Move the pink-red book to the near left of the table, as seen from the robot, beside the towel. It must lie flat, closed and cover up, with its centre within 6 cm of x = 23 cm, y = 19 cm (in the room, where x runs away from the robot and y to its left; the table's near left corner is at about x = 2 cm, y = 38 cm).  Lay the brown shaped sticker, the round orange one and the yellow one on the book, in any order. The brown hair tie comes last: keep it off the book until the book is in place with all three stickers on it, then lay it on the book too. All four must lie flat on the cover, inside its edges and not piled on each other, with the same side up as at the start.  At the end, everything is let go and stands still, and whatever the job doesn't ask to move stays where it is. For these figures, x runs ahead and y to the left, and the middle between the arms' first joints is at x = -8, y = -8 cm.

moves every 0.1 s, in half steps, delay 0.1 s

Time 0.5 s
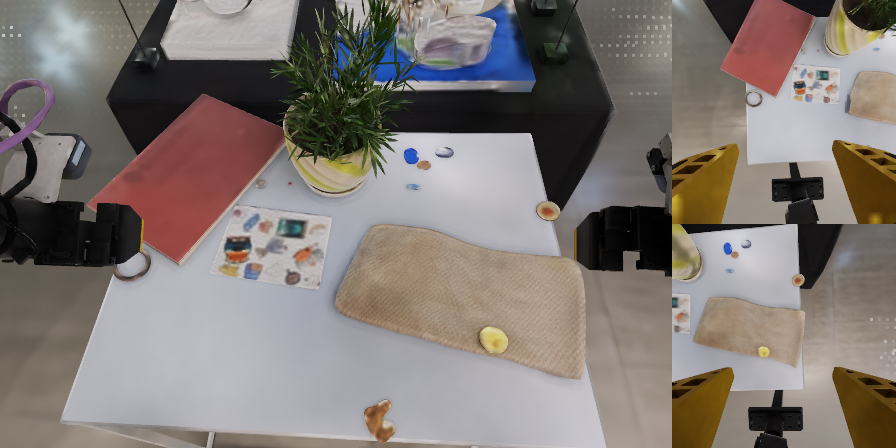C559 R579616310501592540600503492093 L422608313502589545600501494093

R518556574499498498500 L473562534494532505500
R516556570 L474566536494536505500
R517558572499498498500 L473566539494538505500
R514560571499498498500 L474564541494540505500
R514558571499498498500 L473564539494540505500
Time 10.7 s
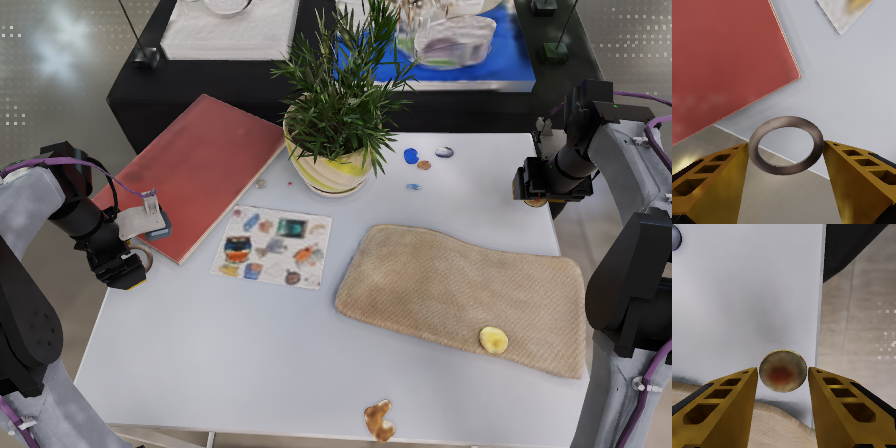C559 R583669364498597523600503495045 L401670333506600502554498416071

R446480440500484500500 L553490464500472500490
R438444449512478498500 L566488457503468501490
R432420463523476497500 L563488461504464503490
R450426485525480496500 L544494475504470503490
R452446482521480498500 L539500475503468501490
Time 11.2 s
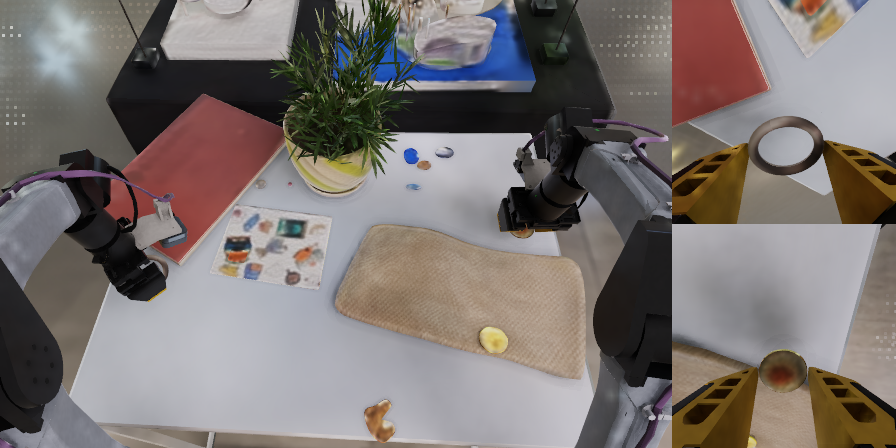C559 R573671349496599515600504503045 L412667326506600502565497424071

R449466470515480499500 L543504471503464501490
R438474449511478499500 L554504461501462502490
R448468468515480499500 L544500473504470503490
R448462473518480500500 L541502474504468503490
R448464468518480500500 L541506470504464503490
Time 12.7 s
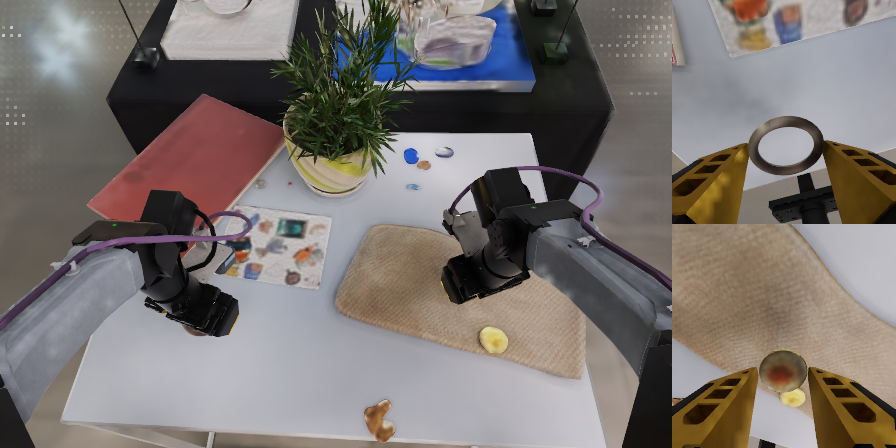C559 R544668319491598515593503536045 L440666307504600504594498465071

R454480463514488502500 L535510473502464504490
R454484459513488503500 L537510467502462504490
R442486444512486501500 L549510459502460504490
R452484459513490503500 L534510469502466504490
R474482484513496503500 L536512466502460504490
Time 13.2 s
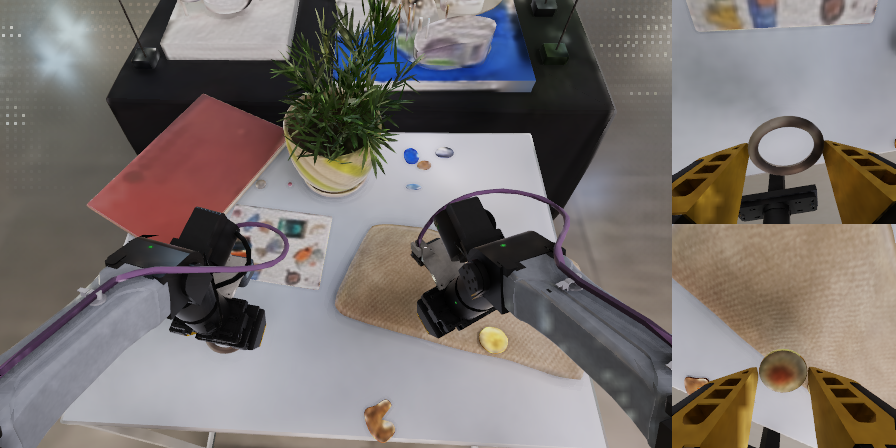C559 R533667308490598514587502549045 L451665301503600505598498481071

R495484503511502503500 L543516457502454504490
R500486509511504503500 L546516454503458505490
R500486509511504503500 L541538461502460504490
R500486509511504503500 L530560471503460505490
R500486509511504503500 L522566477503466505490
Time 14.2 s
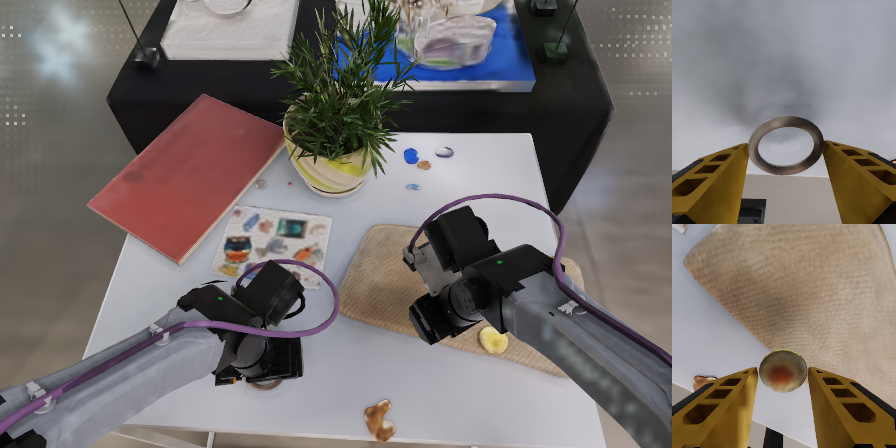C559 R531665307489597520587500549045 L463677290501600504599499511071

L496536505505498504490
L492530502503498505490
L491526500503498505490
L490524498501498506514
L489522497501498506512
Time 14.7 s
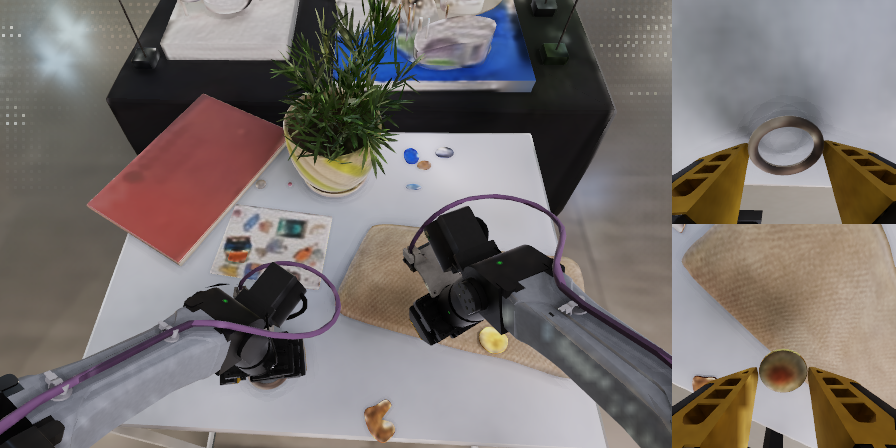C559 R531665307489597520587500549045 L464679291502600505599498512072

L488522495501498506509
L488522495499498507500
L491518496501498506500
L495510498
L497490499
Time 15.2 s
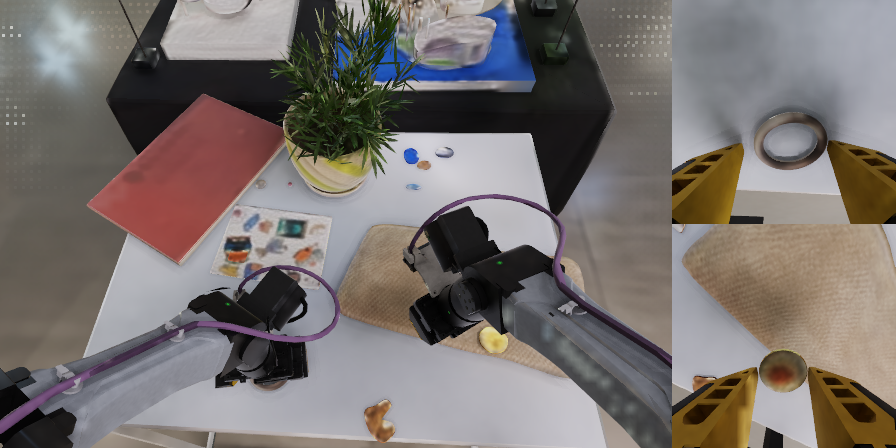C559 R531665307489597520587500549045 L463682290499600505599500513083

L500472500
L500444500
L500416500
L481408519508494489500
L457420531513490482500
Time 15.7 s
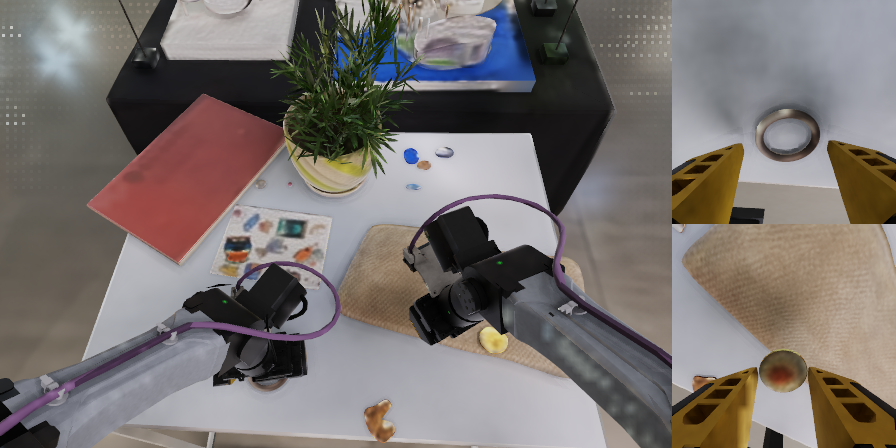C559 R531665307489597520587500549045 L463676291500600508599499513083

L440440527511488481500
L438450528510490477506
L443454525511494474506
L451458523513496473500
L453460527517498471500
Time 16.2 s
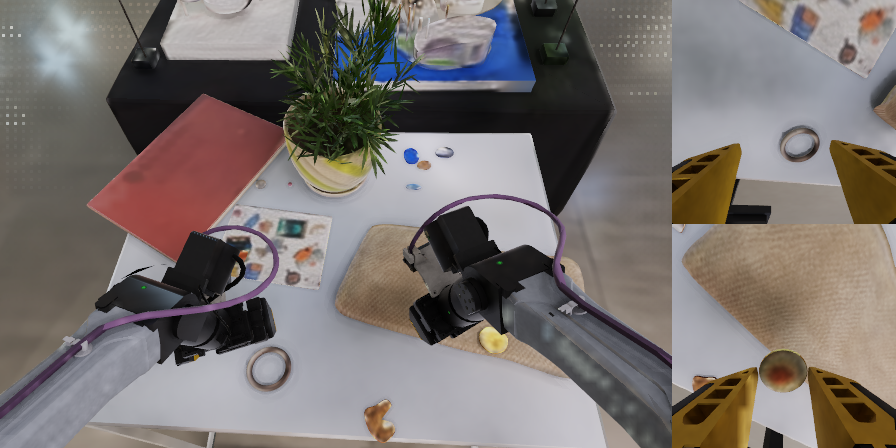C559 R531665307489597520587500549045 L450666301508598520595487527088

L455462530519500468500
L457464534520500469500
L457462543526500467505
L459458551530500467505
L457456556533500467500
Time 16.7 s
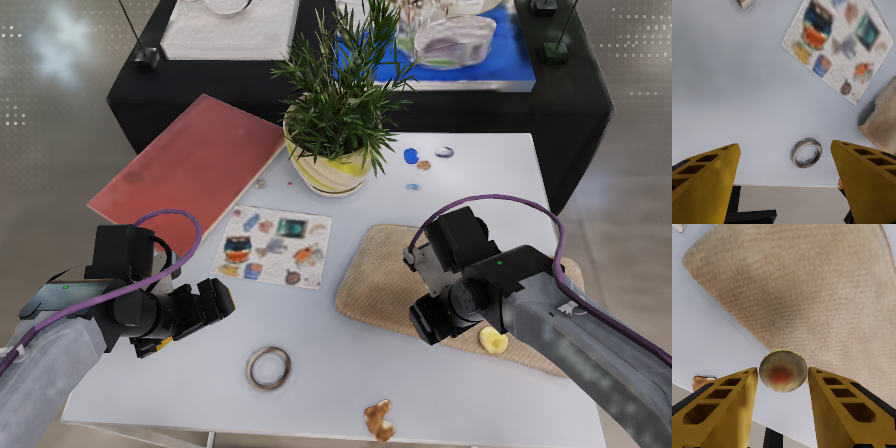C559 R531665307489597520587500549045 L437662305518594528589472537091

L456458563534500469500
L451458570535500468500
L447454577539500471500
L442450579543498471500
L440448580544498473500
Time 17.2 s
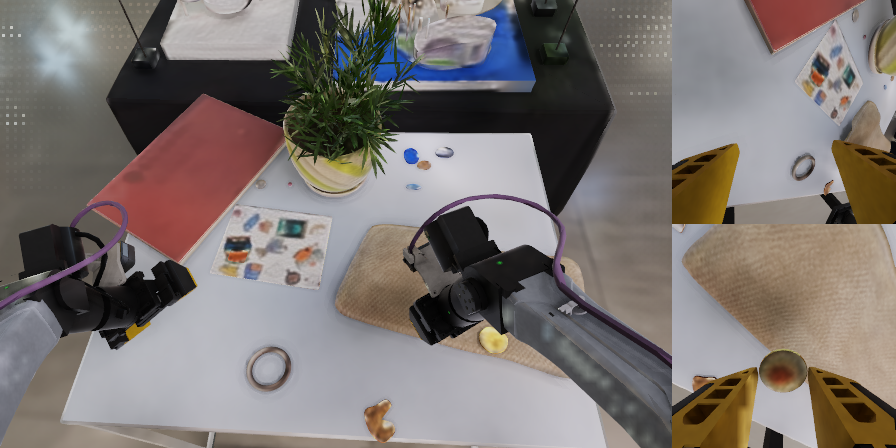C559 R531665307489597520587500549045 L424662312530587540578454543092

L437450579544498473500
L434448581545496474500
L431448580545496474500
L429446577545496474500
L425444577546494476500
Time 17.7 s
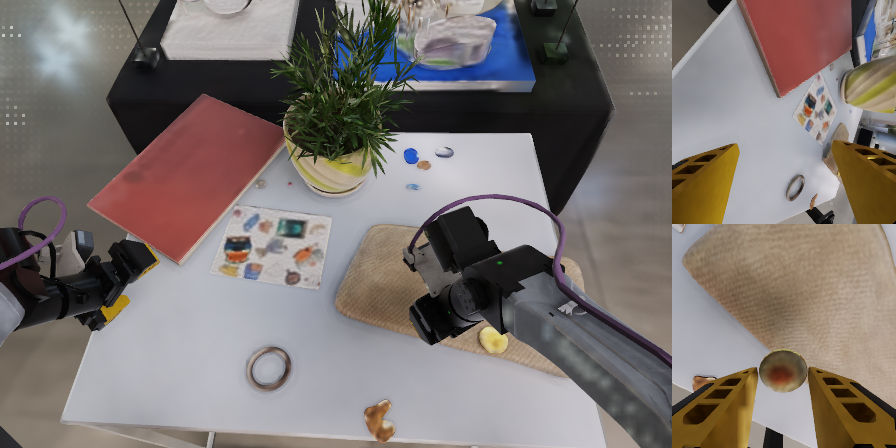C559 R531665307489597520587500549045 L410661323537575555564437543092

L424444575546494476500
L425444572544492475500
L422444572543490474500
L421444570543490474500
L420444568543490474500
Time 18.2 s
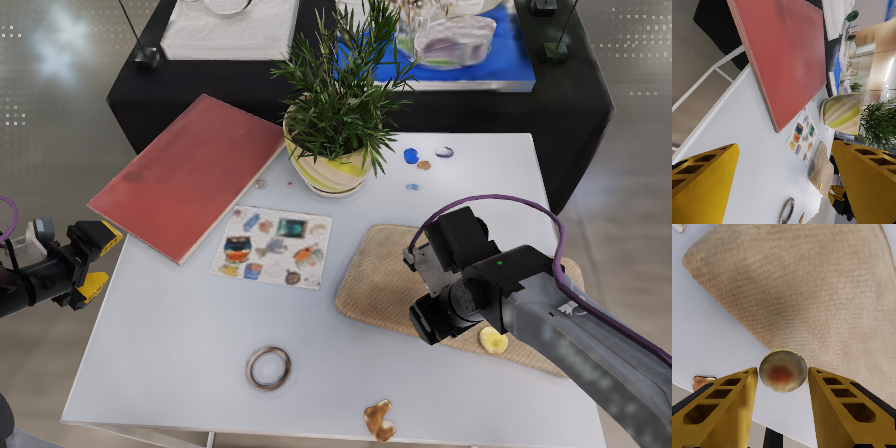C559 R531665307489597520587500549045 L396660333540560569549422539092

L418448567543488474500
L416448568544488473500
L422450563542488476500
L422458563544488475500
L423466564547486473500
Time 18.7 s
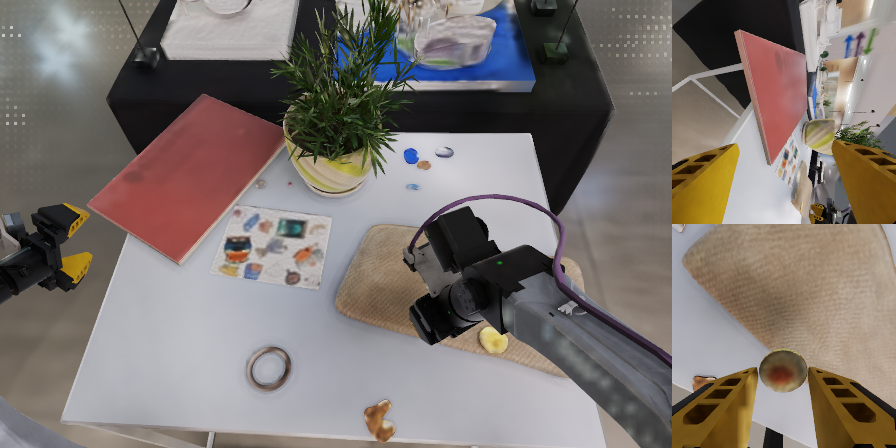C559 R531665307489597520587500549045 L382660344539543582530411533092

L435466554542490481500
L446480548542490481500
L457484543543490482500
L466494538542492485500
L480504526536494486500
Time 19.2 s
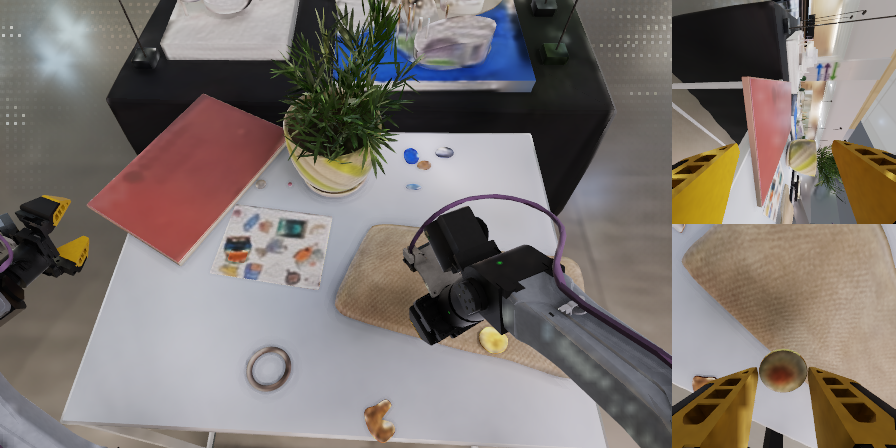C559 R531665307489597520587500549045 L371666354532523592510403521092

L490494521532498492500
L492484515529498499500
L494484514525498501500
L496484513522500504500
L497488515520500503500
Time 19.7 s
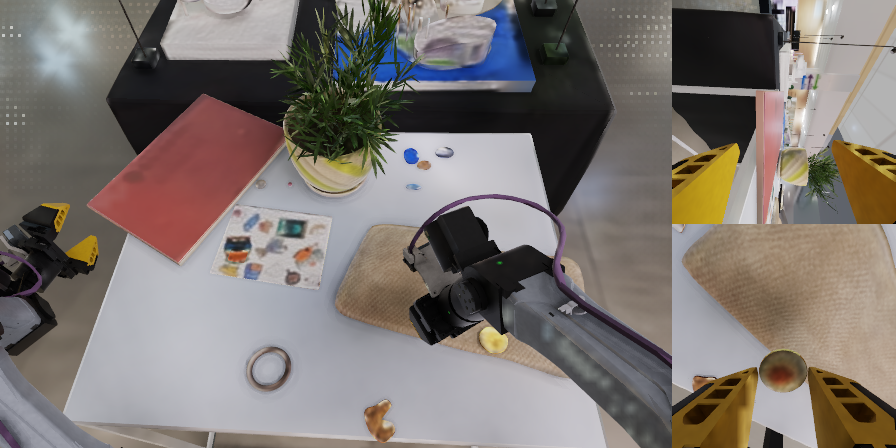C559 R531665307489597520587500549045 L369671356528511596498401511092

L495486516519500506500
L493484517519500506500
L493484517518500509500
L494482514516500510500
L495480512514500511500
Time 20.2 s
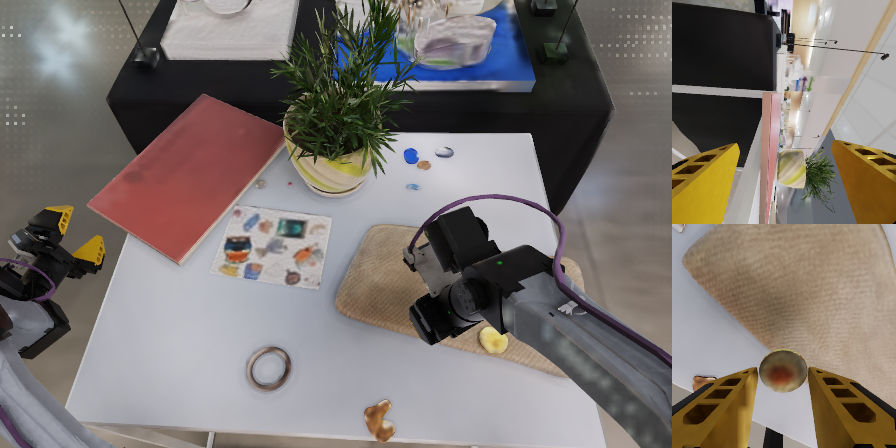C559 R531665307489597520587500549045 L369674358526506596494400508092

L494476510513502511500
L494476510513502511500
L496480509513502511500
L496480509511502512500
L498484505509502509500
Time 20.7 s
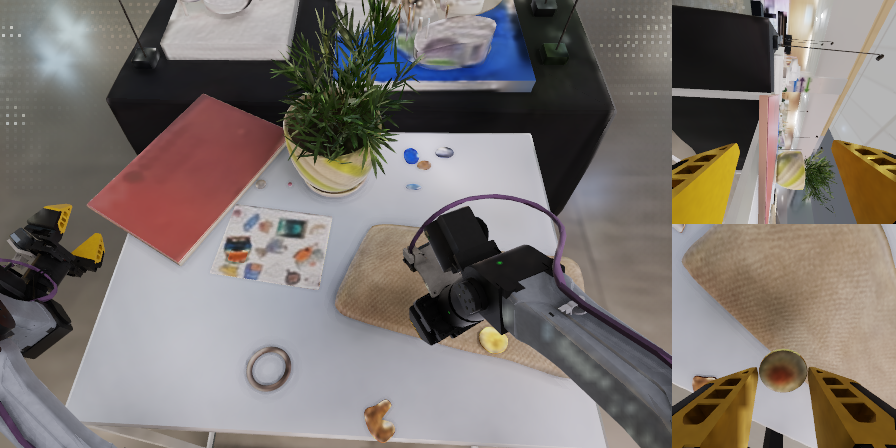C559 R531665307489597520587500549045 L368673358525503597495400505092

L500490504505502506500
L501494502
hold
L504504498
L502504499
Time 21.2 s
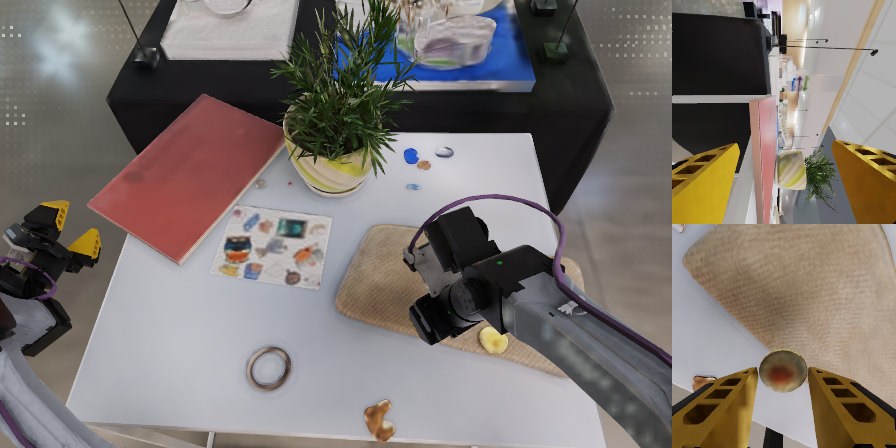C559 R531665307489597520587500549045 L368671359525501597498400501092

L502504499
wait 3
L507516523
L516530544
L521540563498502501486
L519542567497500499486
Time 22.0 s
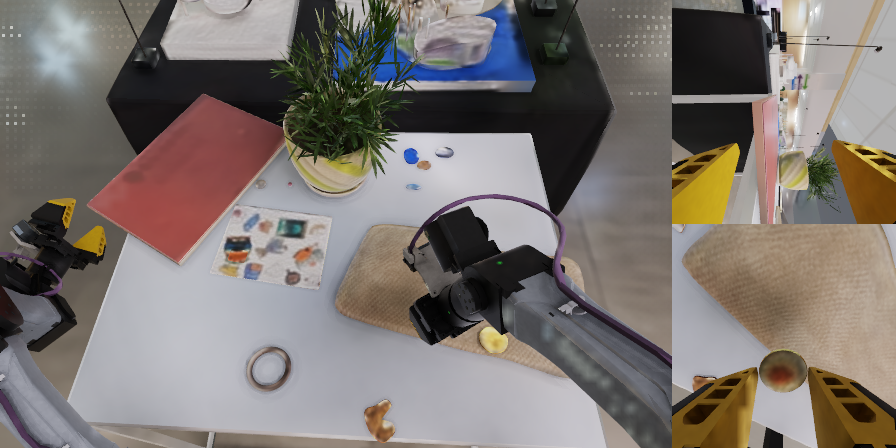C559 R531665307489597520587500549045 L370674363528500596499400501089

L508532559497496499478
L499526550496492497485
L494522537495492496480
L492520529494492496487
L490518516493492495485
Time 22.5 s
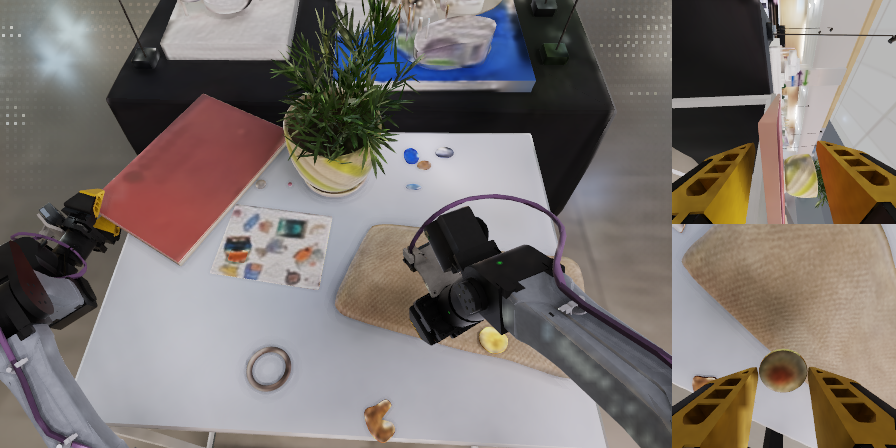C559 R531665307489597520587500549045 L374678374530499595501400499056

L489516510493492495491
L488514504493494495495
L490512503494494496500
L490512503494496496500
L490510503495496496500
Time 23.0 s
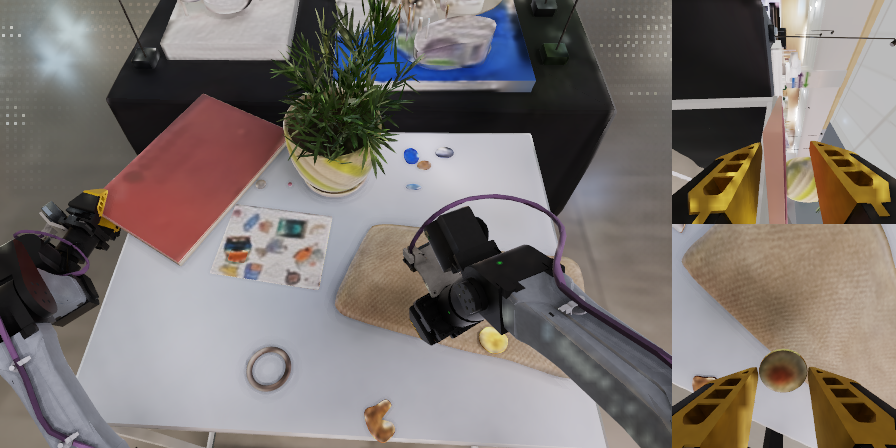C559 R531665307489597520587500549045 L374679375528500596500400500045

L492508502496496497500
L496508500
L497506499497498499460
L499504498499500498460
L500502500499500498477
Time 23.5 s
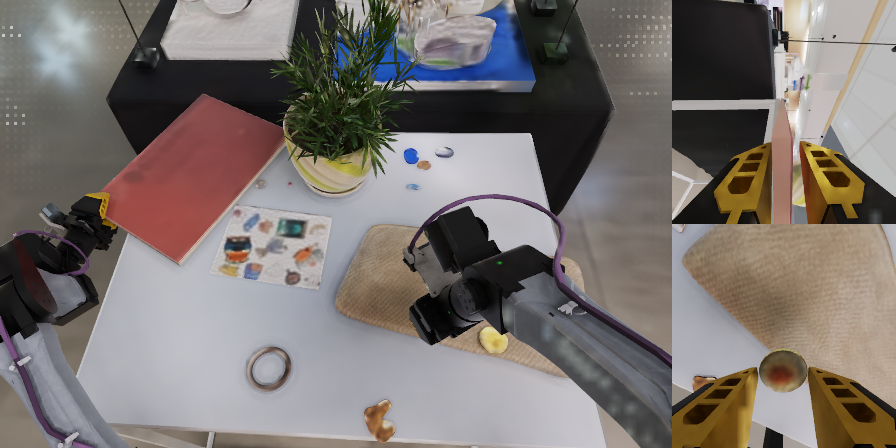C559 R531665307489597520587500549045 L373680376527501596499400502018

L500498500501500497489
L500498500500500496489
L500498500499500498489
L500490500
L500478500
L499458498
L499436498
L499402498
L500368500
L499332503
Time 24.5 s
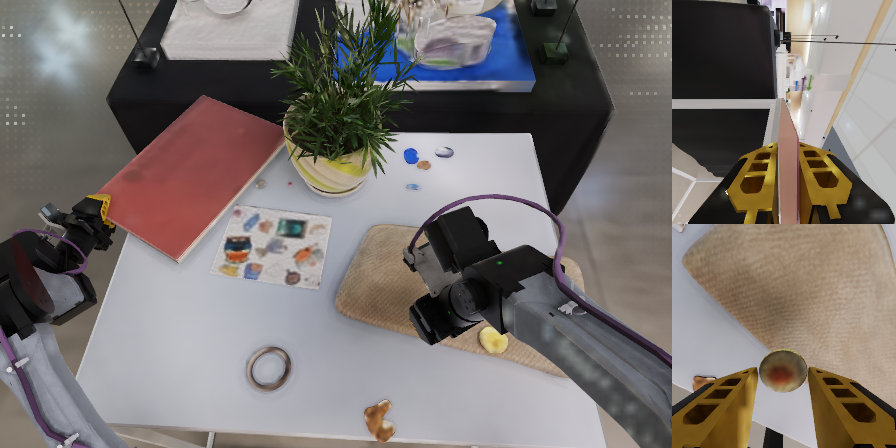C559 R531665307489597520587500549045 L373679375526505596498400505012

L497344504510502502490
L498358505517502507490
L502340504520504508490
L503318501517504507490
L505322502520506508490
